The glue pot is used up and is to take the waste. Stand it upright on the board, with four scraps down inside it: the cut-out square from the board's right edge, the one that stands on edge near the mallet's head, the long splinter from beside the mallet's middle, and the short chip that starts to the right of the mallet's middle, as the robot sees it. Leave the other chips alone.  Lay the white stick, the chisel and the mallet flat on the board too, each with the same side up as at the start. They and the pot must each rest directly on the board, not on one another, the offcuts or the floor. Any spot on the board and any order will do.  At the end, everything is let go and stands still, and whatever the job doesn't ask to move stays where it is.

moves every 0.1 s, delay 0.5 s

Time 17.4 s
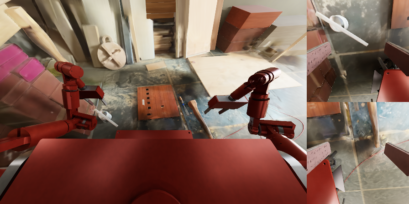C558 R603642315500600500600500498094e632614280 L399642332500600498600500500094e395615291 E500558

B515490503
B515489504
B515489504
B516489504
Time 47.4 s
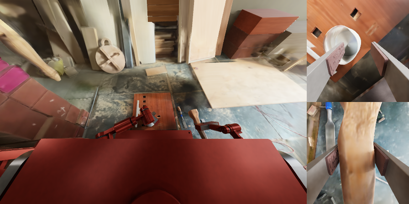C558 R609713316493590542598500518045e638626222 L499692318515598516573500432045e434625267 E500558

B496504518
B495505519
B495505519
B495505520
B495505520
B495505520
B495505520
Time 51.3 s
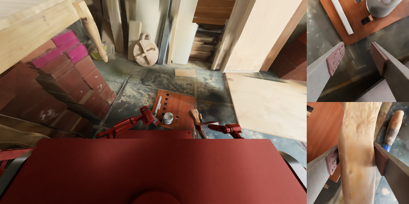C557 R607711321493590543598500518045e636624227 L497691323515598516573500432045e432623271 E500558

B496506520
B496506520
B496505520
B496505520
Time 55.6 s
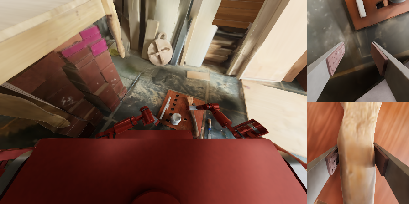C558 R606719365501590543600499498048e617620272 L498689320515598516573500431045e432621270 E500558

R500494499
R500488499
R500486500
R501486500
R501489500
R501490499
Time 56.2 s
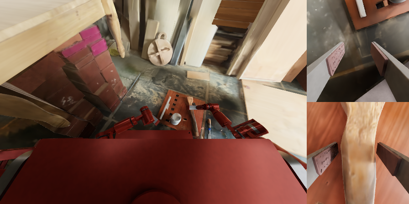C558 R605718366501590544600500498067e618620272 L498689320515598516573500431045e432621270 E500558

R501488499
R501486500
R501486500
R501489500
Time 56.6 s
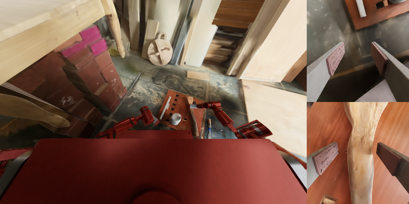C558 R605712366501590544600500499067e620620271 L498689320515598516573500431045e432621270 E500558

R501495500
hold
hold
hold
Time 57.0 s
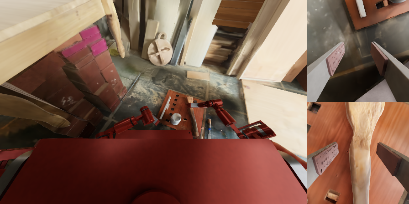C558 R605708366501590544600500499067e623620270 L498689320515598516573500431045e432621270 E500558

R512501489499502500500e510500491
R537502464498506501500e531500470
R553500444497509500500e545496454
R545500450496507499500e537493461
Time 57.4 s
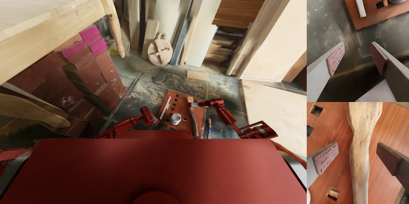C558 R605705366501590544600500499067e625619268 L498689320515598516573500431045e432621270 E500558

R521501477498502499500e516496483
R504500495
hold
hold
hold
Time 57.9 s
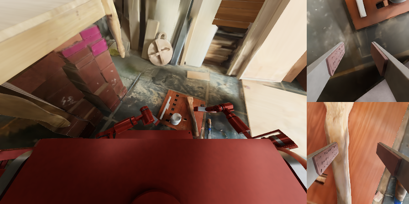C558 R620705349505591541599500489067e636619257 L498689320515598516572500431045e432621270 E500558

hold
R515511483498503501500e508498489
R551532445496509502500e526491463
R579540416494513501500e537482446
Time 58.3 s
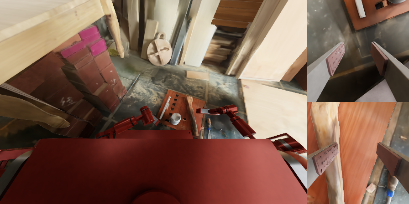C558 R622706350505591540599499489067e639619257 L498690324515598516573500431045e433622273 E500558

R567527428495511499500e530481457
R531510467498505498500e513490481
R506501494
hold
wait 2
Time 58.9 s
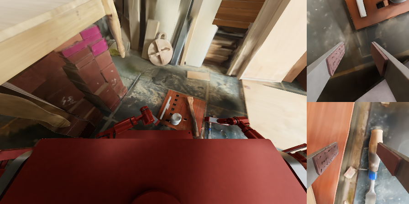C558 R645717322509594534597500475067e649614239 L498689320515598516572500431045e433621270 E500558

hold
R500506500500499500485
R499511501500499500485
R499511501500500501495
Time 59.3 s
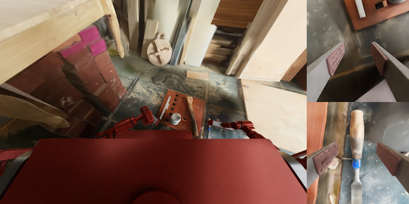C558 R649719321510594533596499473067e652613239 L498690324515598516573500431045e433622273 E500558

R499511501
R499510501
R498508501
R499507500
R500507500
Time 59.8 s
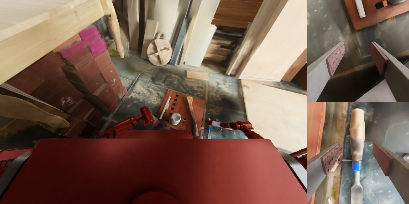C558 R649722322510594533596499474053e650614240 L498690324515598516573500431045e433622273 E500558

R499506500
R499505500
R500504500
R500502500500500499460
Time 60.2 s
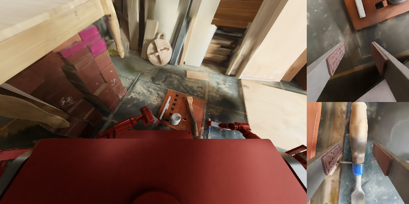C558 R648726322509594533596500473053e648615242 L498690324515598516573500431045e433622273 E500558

R500500500500500500460
R500500500500500500463
R500500500500500500472
R500500500500500500472
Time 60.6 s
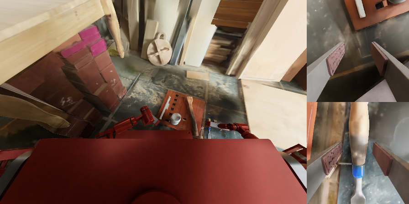C558 R648729322509594533596500473052e647617242 L498690324515598516573500431045e433622273 E500558

R500500500500500500472
R500494500
R501487500
R500486500
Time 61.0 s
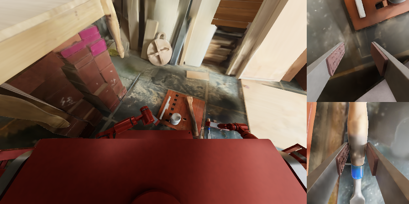C558 R648729322509594533596500474029e647617243 L498690324515598516573500431045e433622273 E500558

R501490500
R501496500
hold
hold
hold
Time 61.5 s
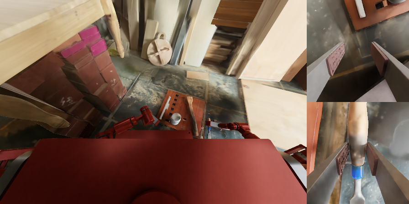C558 R648726322509594533597500474029e648616242 L498690324515598516573500431045e433622273 E500558

R491496511500499500490e497502507
R469484538500497502490e489505527
R445465568500494503490e479506550
R434445584500492501490e472502566
R436433582501492499490e471493569
R448434567502493498490e475487559
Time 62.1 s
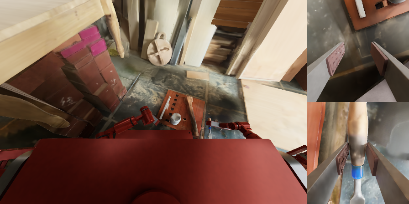C558 R648724323510594533597499474029e648615243 L498690324515598516573500431045e433622273 E500558

R468452543502495499490e483489538
R487480517e492495515
R498497502
hold
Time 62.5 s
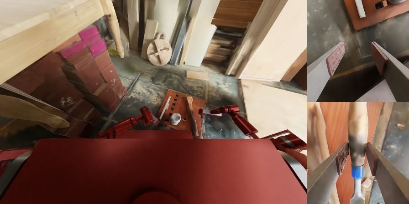C558 R629711346505595532598501481029e642617260 L498690324515598516573500431045e432622273 E500558

hold
hold
hold
hold
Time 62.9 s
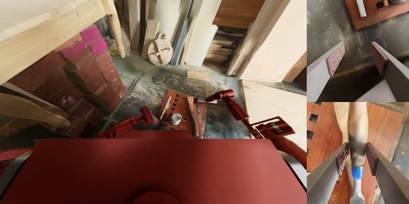C558 R614690362504594535599500488029e634612273 L498689320515598516572500431045e432621270 E500558

R483515498499499500490e488505503
R445545492499496500490e464517504
R417563484500493500490e447524501
R429549481500493500490e455518499
R466519490500496500490e480507499
R494502499
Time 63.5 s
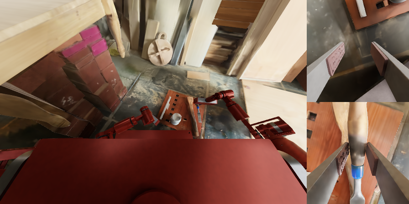C558 R614692362505594534599500488029e632613273 L498689320515598516572500431045e432621270 E500558

hold
hold
hold
R500506500
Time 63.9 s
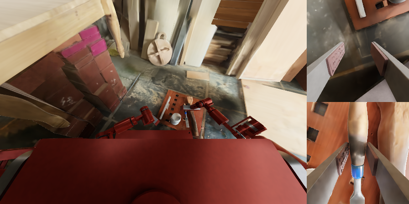C558 R586711356502594534600500497029e617620273 L498689320515598516573500431045e432621270 E500558

R500512500
R500514499
R499513499
R499513499
R499511499
R499507500
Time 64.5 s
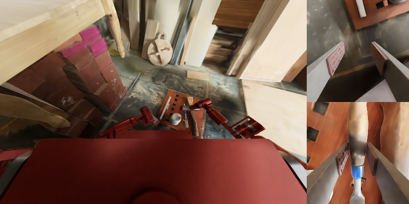C558 R587713356502594534600499496029e616620273 L498689320515598516573500431045e432621270 E500558

R499506500
R500505500
R500503500
R500501500500500500522
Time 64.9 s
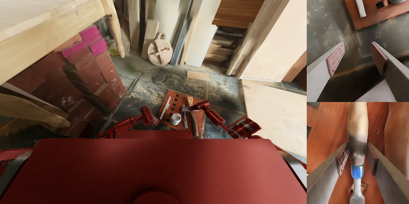C558 R587719356502594535600499496029e613621274 L498689320515598516573500431045e432621270 E500558

R500500500500500500522
R499500500500500500515
hold
hold
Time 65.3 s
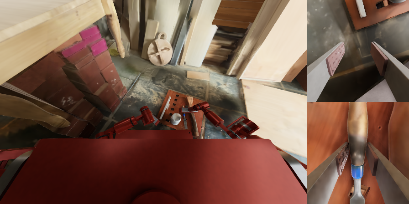C558 R587722356502594534600499496029e611621274 L498689320515598516573500431045e432621270 E500558

hold
R500494500
R500488500
R500486500
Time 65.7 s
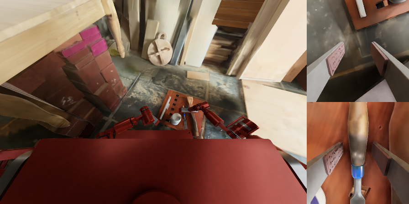C558 R586722356502594534600499496050e611621274 L498689320515598516573500431045e432621270 E500558

R501487500
R501486500
R501486500
R501488500
R500494500
hold
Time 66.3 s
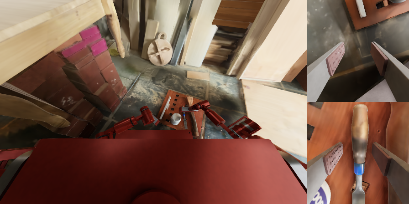C558 R586717356502594535600499497050e613621274 L498689320515598516573500431045e432621270 E500558

hold
hold
R506497497499503501500e504499499
R520487491496509502500e516497496
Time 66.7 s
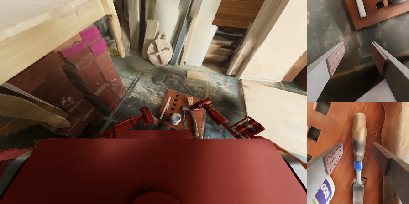C558 R586712356502594535600499497050e616620273 L498689320515598516573500431045e432621270 E500558

R536475484493515504500e527494492
R547466478492518504500e535492488
R547461475493518503500e536490487
R543466476494515501500e531490487
R526477484497509500500e519493492
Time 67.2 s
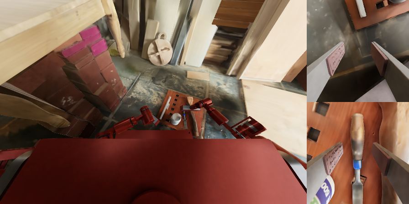C558 R588710355502594533600500493050e619620272 L498689320515598516573500431045e432621270 E500558

R511491493499503500500e508497496
R502498499
hold
hold
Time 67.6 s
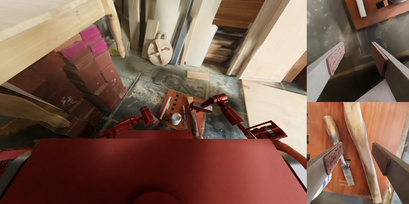C558 R606696345504597522595503467050e631617268 L498689320515598516572500431045e432621270 E500558

hold
R511519484496508502500e502503491
R538559446488525507500e508509469
R559582413484538508500e512511453
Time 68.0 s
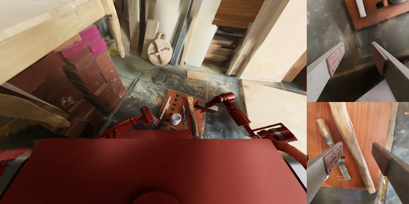C558 R611692342505598520593503462050e636615265 L498689320515598516572500431045e432621270 E500558

R550563423488531504500e510507461
R522525465495513500500e504502484
R504504494
hold
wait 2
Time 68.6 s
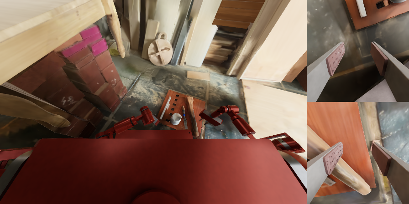C558 R628716317501600502571501430050e638618254 L498689320515598516572500431045e432621270 E500558

hold
R500506500500500501460
R501511499500500500460
R502510498500501500466
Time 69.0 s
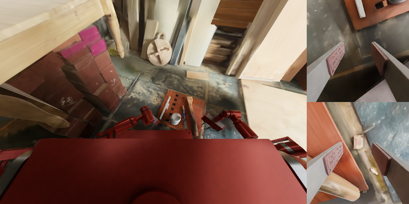C558 R631721316501600500566499425050e639620254 L498690324515598516573500431045e433622273 E500558

R501511499500500500484
R499513500
R499513500
R500508500
R499505500
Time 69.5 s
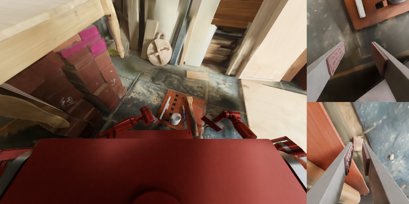C558 R631723316501600500566499425008e638620255 L498690324515598516573500431045e433622273 E500558

R500505500
R500505500
R500505500
R500503499
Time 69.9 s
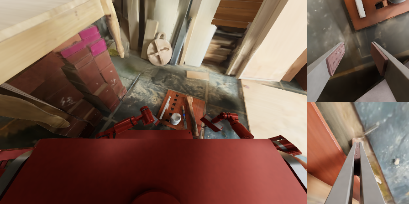C558 R631728316501600500566499425000e636621256 L498690324515598516573500431045e433622273 E500558

R501501499
R503500496
R505500493
R506500491
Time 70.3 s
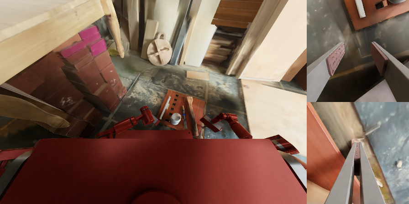C558 R631731316501600500566499425000e635622257 L498690324515598516573500431045e433622273 E500558

R506500491
R505501493
R504500495
R504500494
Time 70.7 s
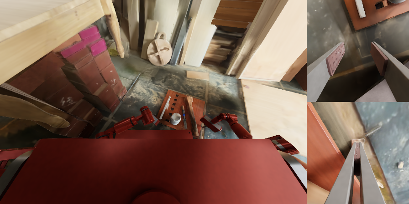C558 R631731316501600501566500425000e635622256 L498690324515598516573500431045e433622273 E500558

R503497496
R501493498
R499489500499500500537
R498487502500500500537
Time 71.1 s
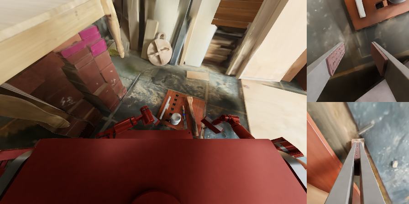C558 R633731314500600501566501425000e637622254 L498690324515598516573500431045e432622273 E500558

R499487502500500500523
R500492501
R500498500
hold
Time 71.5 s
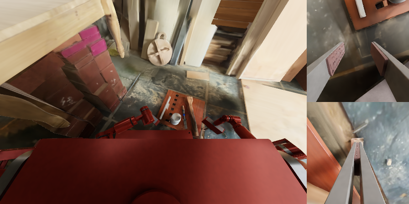C558 R634728307501600500566499425006e638620248 L498689320515598516572500431045e432621270 E500558

hold
hold
R500505500
R500512499
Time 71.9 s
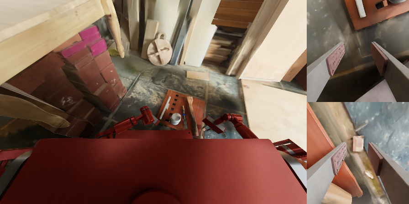C558 R634724308501600500566499425036e640619247 L498689320515598516572500431045e432621270 E500558

R500514499
R499510500
R499506500
R499504500
R500503500
R500503501
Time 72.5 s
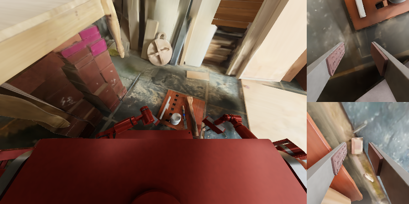C558 R635727308501600500566499424036e639620248 L498689320515598516572500431045e432621270 E500558

R500502500
hold
R499501500
R499500501500499500463
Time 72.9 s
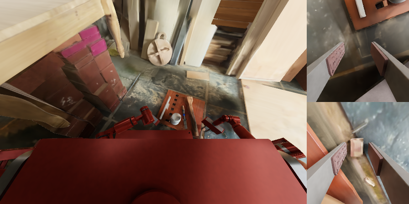C558 R634730308501600500566499424036e637620249 L498689320515598516572500431045e432621270 E500558

R500500500500499500463
R500500499500500500479
R500500500500500500479
R500500500500500500479
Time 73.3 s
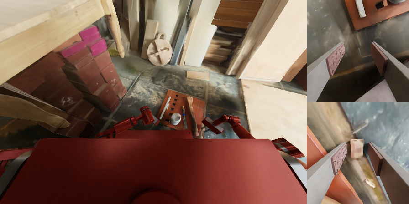C558 R635730308501600500566499425036e637620249 L498689320515598516572500431045e432621270 E500558

R500494500
R500488500
R501486500
R501486500
R500491500
R500491499
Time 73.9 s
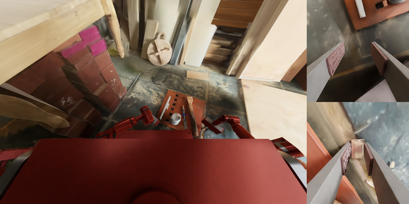C558 R634731312501600500567500425021e637621253 L498690324515598516573500431045e433622273 E500558

R501488499
R501486500
R500486500
R500491500
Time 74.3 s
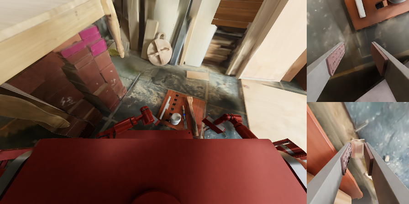C558 R634726312501600500567499426021e639620252 L498690324515598516573500431045e433622273 E500558

R501497500
hold
hold
hold
